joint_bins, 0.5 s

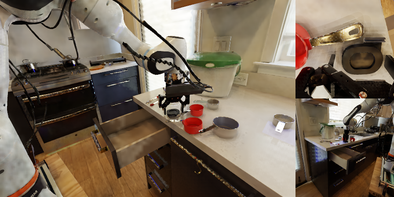R joints 3 18 -17 -116 15 135 -75, 595 -124 8, 5 7 -100, -78 63 0, 82. Camera 80 -479 372, 64 65 -41, 69 -72 -8

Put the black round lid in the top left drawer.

128 128 128 128 128 129 128 109
